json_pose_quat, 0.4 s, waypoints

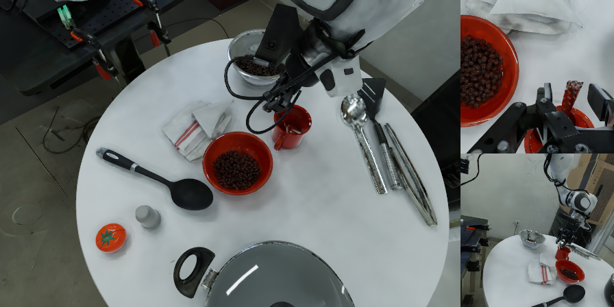R 639 51 121, -36 -14 -92, -38 93 0, 39. Camera 812 -285 579, -30 34 -89, 75 67 0
{"arm": {"position": [0.639, 0.051, 0.121], "rotation": [0.192, 0.188, -0.963, 0.036], "gripper": 0.039}}

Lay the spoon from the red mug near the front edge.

{"arm": {"position": [0.636, 0.052, 0.118], "rotation": [0.182, 0.175, -0.967, 0.032], "gripper": 0.040}}
